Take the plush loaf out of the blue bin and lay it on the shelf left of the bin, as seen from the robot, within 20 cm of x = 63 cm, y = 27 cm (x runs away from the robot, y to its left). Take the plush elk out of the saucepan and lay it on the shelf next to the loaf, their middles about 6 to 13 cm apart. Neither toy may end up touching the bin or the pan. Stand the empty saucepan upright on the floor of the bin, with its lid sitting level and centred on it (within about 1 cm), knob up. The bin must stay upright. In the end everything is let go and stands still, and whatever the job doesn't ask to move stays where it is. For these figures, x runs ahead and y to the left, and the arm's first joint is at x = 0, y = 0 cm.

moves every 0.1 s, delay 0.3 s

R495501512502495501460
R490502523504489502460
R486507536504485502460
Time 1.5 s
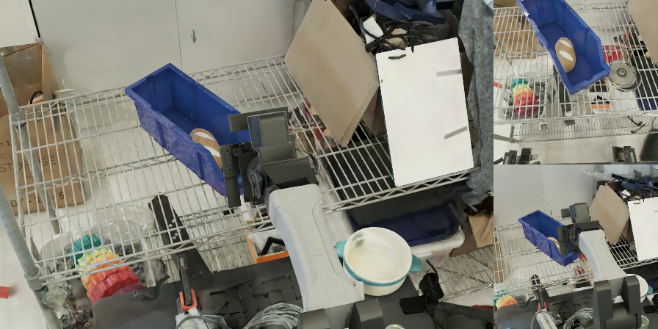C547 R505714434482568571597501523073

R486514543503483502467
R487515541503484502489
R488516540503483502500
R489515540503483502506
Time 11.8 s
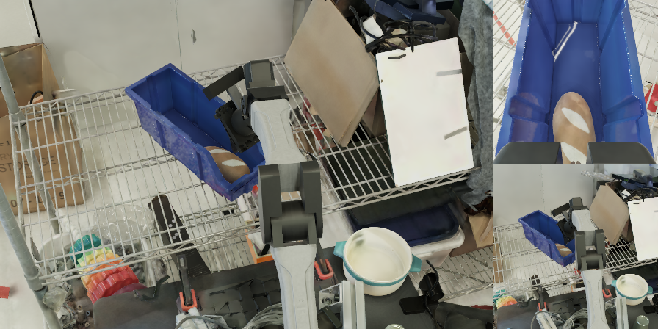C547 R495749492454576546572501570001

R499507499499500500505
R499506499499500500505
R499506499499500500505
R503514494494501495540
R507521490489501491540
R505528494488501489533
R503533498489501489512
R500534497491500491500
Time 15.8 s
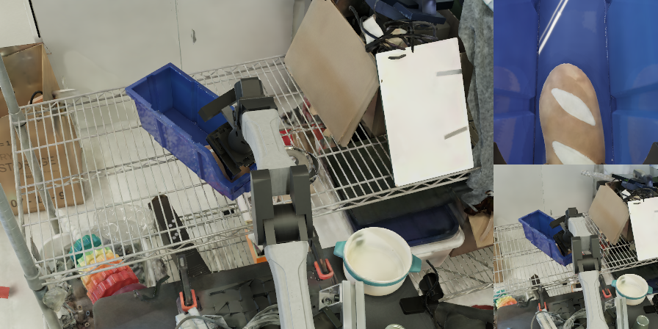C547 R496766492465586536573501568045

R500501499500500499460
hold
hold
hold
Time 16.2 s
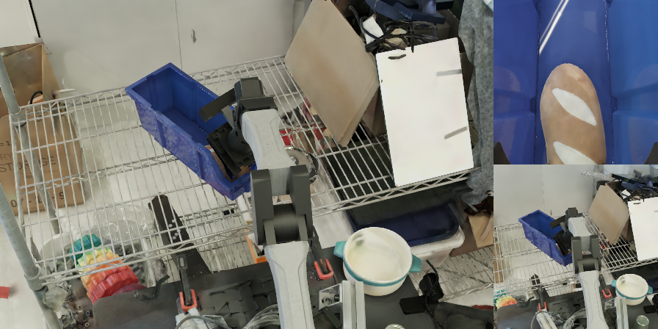C547 R496766492465586536573501568044

hold
R499492499500500501490
R498482499500500503490
R498473503502500503490
R498465507504501504490
R498468509505501504490
R498474507505501504490
R498482504503500503490
R498485503502500503490
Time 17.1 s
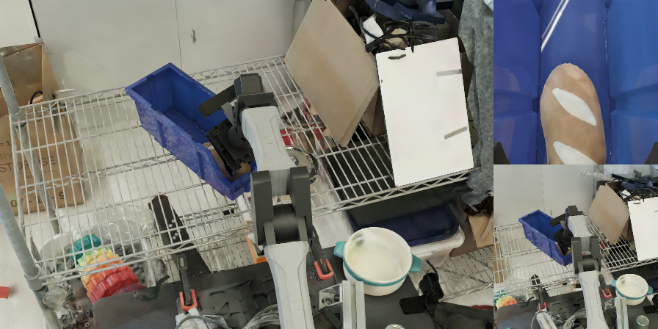C547 R496763492465586537573500568043

R498484503502500503490
R498484504503500503490
R497485505503500503490
R498489503502500503490
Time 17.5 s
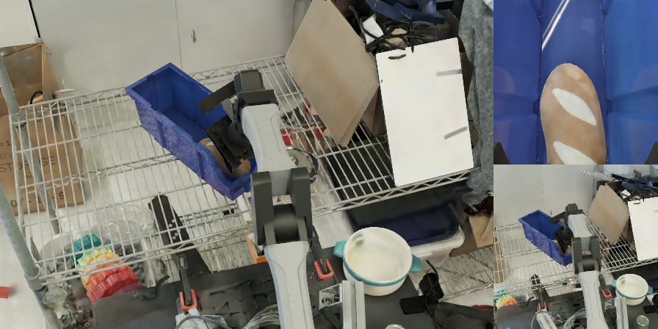C547 R496761493465586537573500568043

R498490503502500502490
R499494502
R500497501
R500498501
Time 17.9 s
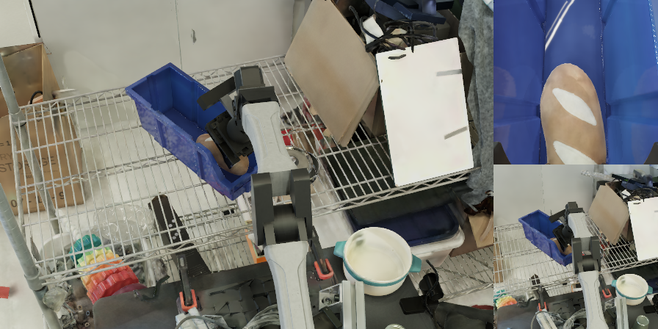C547 R495759494463585539573501569043

hold
hold
hold
hold
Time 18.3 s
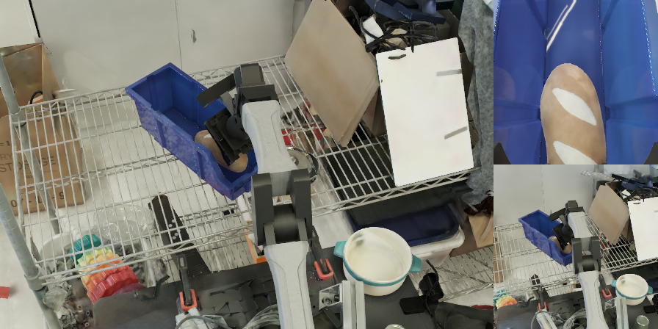C547 R495757494462584539573500569043

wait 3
R502490496501500501490
R502479493501500503490
R506458489503500505490
R510432488507500507490
R512417489510502507490
R509430493510502505490
R505440493509503504490
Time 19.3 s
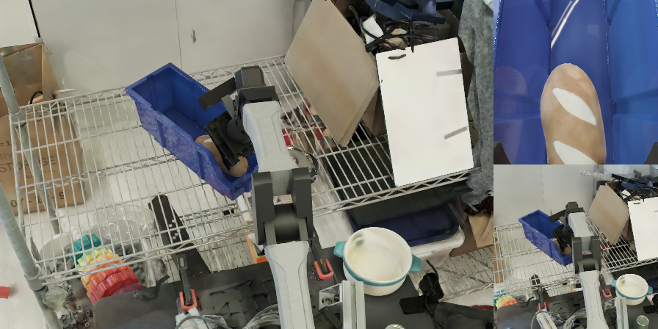C547 R495757491461584537572504569043

R491460486504506502490
R481469480501510501490
R473477475500513499490
R462477476502513498490
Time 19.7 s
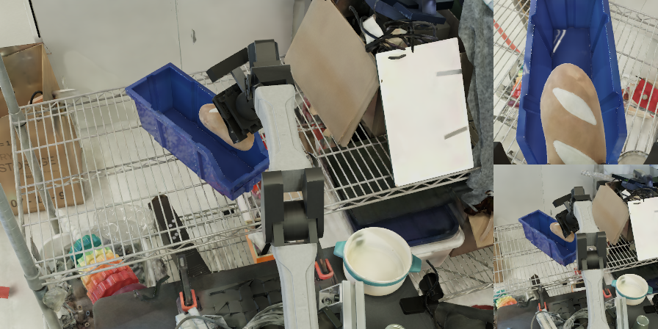C547 R498736490458578547575500567043

R459478478503513498490
R474481488504511499490
R479486490503512498490
R479491488502512498490
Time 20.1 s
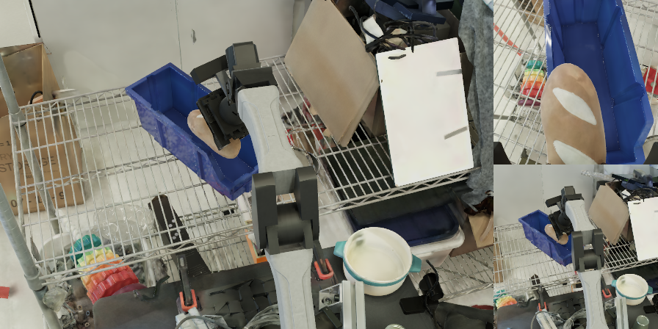C547 R489733482463581546580502560043

R475494484501512497490
R477492485501509498490
R470492484502508499490
R470495484502508499490
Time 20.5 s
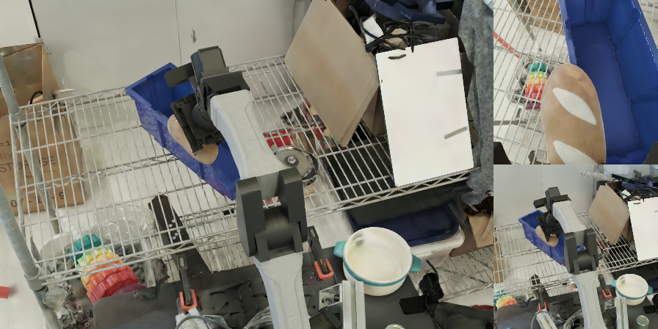C547 R479733477469583547585501553043

R469499483501509498490
R477499488501508499490
R475504490501507499490
R473511492501507499490
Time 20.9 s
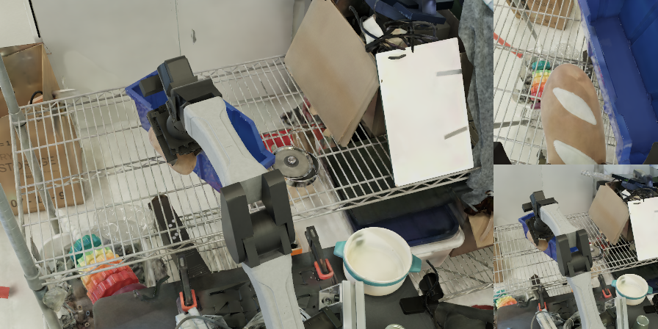C547 R468734472473584547588501548043

R469517492501507499490
R475518497501506499490
R472523498501504499490
R472526501502504500490
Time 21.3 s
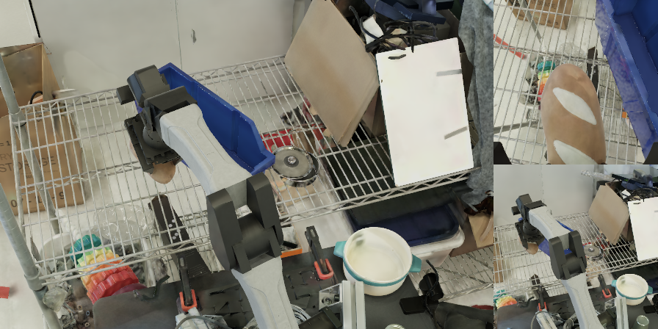C547 R458735467476584548590501545043

R469528503503503500490
R475522504503503501490
R477526502503502500490
R480529502502501500490
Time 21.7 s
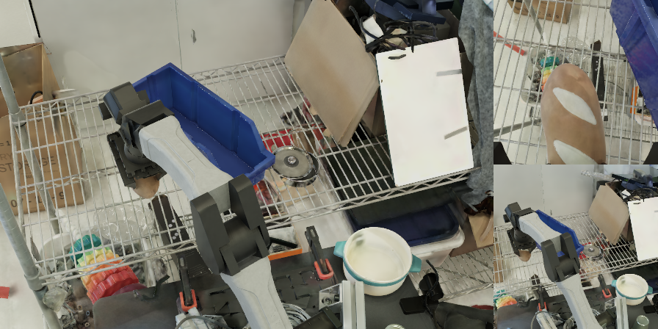C547 R449743464478586546591500542043

R482532502
R487531501
R492533499500500498490
R495529500
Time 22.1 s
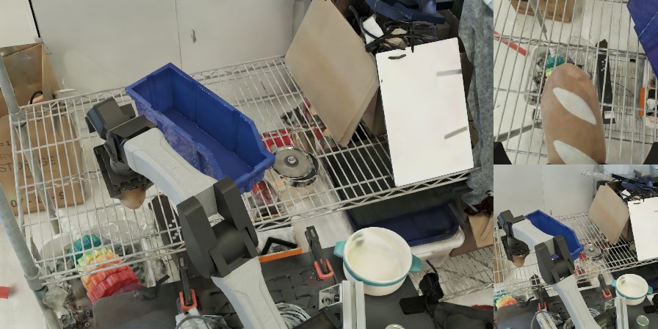C547 R442750464478586547591501542043

R496525501
R497523501501501499490
R496521501
R496516500
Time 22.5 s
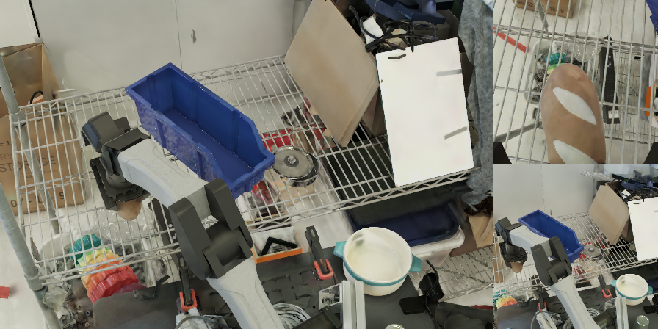C547 R439758463478587545590500543043

R498516499
R499516499501500498490
R500518499
R500519499
